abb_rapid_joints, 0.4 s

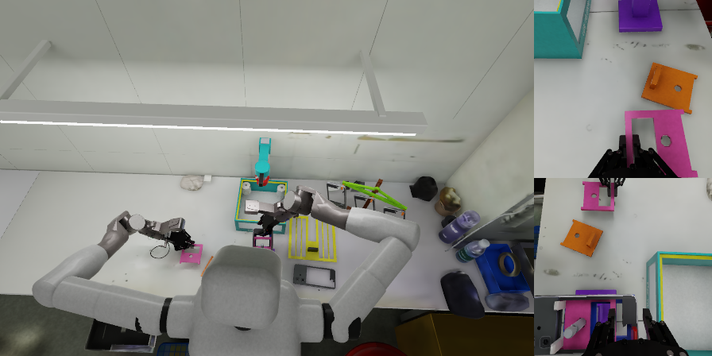R joints 105 43 -111 -110 65 39 33, 363 -18 178, 2 50 -87, 100 0 2, 37. L joints -82 79 114 -92 -41 -14 -58, 334 271 58, -2 -71 -70, -100 1 1, 8. Camera -126 -46 1235, 57 1 -82, 3 -100 1
T_ROB_R: MoveAbsJ [104.8,43.3,-110.8,-110.4,65.1,38.6,33.2], vmax, fine, tool0;
T_ROB_R: g_MoveTo 36.6;
T_ROB_L: MoveAbsJ [-82.1,78.9,114.2,-91.8,-41.4,-14.0,-58.5], vmax, fine, tool0;
T_ROB_L: g_MoveTo 8.1;

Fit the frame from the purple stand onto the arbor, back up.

T_ROB_R: MoveAbsJ [109.0,51.6,-113.2,-117.7,61.5,40.7,35.8], vmax, fine, tool0;
T_ROB_R: g_MoveTo 36.7;
T_ROB_L: MoveAbsJ [-84.9,76.1,112.1,-98.6,-43.9,-5.0,-56.8], vmax, fine, tool0;
T_ROB_L: g_MoveTo 0.0;
